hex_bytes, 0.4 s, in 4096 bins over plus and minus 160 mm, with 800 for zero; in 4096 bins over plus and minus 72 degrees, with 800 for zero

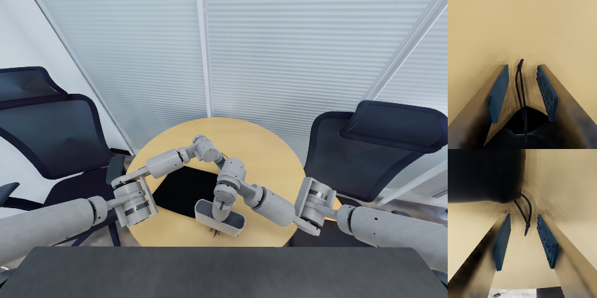R -33 632 182, -12 99 3, 94 12 -32, 29. L 59 632 456, 47 87 15, 48 -11 -87, 30. Base. Camera 653, 0 70 72, 100 0 0

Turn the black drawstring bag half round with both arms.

7DC81D8227F67FC7F5B3F800800800800800800B33800800800
